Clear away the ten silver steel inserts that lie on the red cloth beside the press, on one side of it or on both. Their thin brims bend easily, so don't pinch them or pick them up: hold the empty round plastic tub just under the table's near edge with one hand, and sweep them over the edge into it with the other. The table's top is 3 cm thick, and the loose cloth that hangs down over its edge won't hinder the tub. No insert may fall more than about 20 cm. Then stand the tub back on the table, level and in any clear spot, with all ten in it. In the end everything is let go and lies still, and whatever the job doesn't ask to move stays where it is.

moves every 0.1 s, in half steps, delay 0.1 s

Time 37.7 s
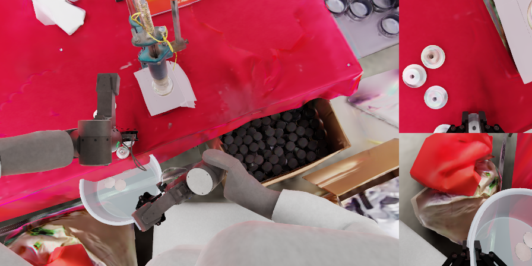C574 R458734258431563465444485582006e573669247 L452717312505594534600495500013e397600263

L503500470
L500500472496500502500
L500498472
L500498474498498502500
L500500476
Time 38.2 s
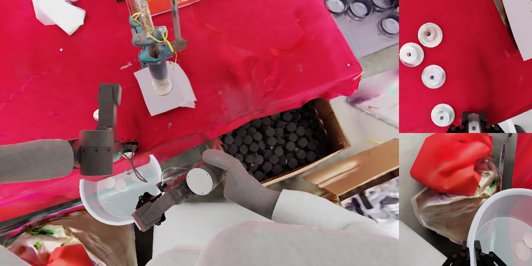C574 R458734258431563465444485582006e573669247 L453717304504595530600496501013e397599262

L500500478498498500500
L500500478
L500500480496498502500
L499500484
L499500486
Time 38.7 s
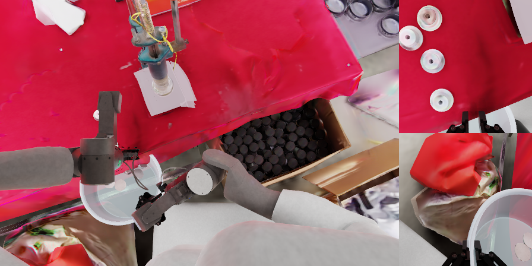C574 R458734258431563465444485582006e573669247 L453717299503596528600496502013e396599261

L499488492
L499476494
L500468500
L500470500
L498482502
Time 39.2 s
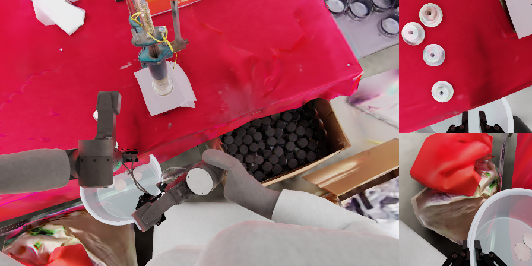C574 R458734258431563465444485582006e573669247 L453713297503596528600497502013e395598258

L498492502
hold
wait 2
L495502514e500500502
L488506549506502499500e503502506
L476508598512502497500e505504510
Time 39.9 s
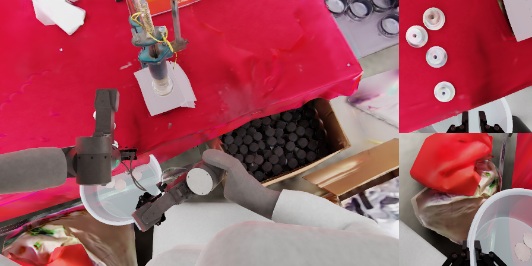C574 R458734258431563465444485582006e573669247 L453711300503596528600496502013e394598257

L461506631514502497500e507506513
L449500648516502497500e509508515
L441494646514502497500e509508517
L441488629512500497500e509508515
L449486602510498497500e507508513
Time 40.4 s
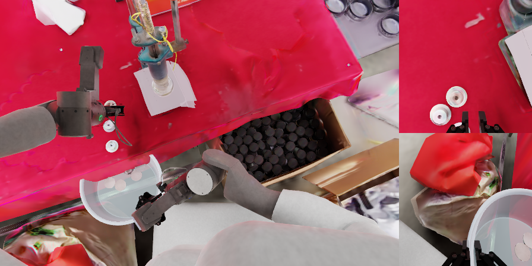C574 R458734258431563465444485582006e573669247 L442712331508592539600492498013e396599260

L466490563506498499500e505506508
L486496525e502502504
L499500506
hold
hold
